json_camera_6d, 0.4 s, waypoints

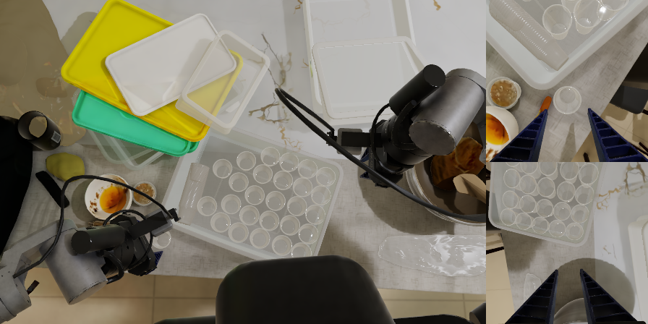R 240 11 922, -26 30 92, 10 -94 34, 33. L -191 167 988, 32 4 95, 49 85 -20, 57. Camera 1068, 0 -23 -97
{"right": {"position": [0.240, 0.011, 0.922], "rotation": [-0.959, -0.182, -0.216, 0.101, -0.935, 0.339], "gripper": 0.033}, "left": {"position": [-0.191, 0.167, 0.988], "rotation": [0.810, -0.528, -0.255, 0.490, 0.849, -0.201], "gripper": 0.057}}

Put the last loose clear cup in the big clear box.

{"right": {"position": [0.239, 0.011, 0.922], "rotation": [-0.960, -0.182, -0.215, 0.102, -0.935, 0.339], "gripper": 0.032}, "left": {"position": [-0.180, 0.169, 1.023], "rotation": [0.808, -0.531, -0.255, 0.492, 0.846, -0.203], "gripper": 0.058}}
